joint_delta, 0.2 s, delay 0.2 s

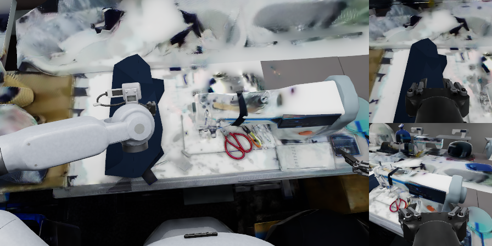R joints -130 50 110 121 52 -35 -54, 304 -456 252, 78 29 -56, 36 -93 1, 90. L joints 132 46 -92 -118 -146 3 -66, 517 130 159, 57 1 -82, 1 -100 -1, 45. Camera 118 27 972, 37 -3 -93, -9 -100 0

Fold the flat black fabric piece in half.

L487472499475502510507500
